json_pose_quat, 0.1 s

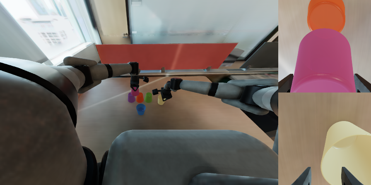R 489 -150 104, 4 1 -100, 100 0 4, 31. L 563 94 168, 2 0 -100, -100 1 -2, 61. Base. Camera 64 60 628, 69 0 -72, 0 -100 0
{"right": {"position": [0.489, -0.150, 0.104], "rotation": [0.010, 0.706, 0.708, 0.019], "gripper": 0.031}, "left": {"position": [0.563, 0.094, 0.168], "rotation": [0.007, -0.705, 0.709, -0.006], "gripper": 0.061}, "base": [0.000, 0.000, 0.000]}

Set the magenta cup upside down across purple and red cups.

{"right": {"position": [0.486, -0.153, 0.090], "rotation": [0.010, 0.709, 0.705, 0.015], "gripper": 0.032}, "left": {"position": [0.563, 0.091, 0.161], "rotation": [0.007, -0.704, 0.710, -0.006], "gripper": 0.056}}
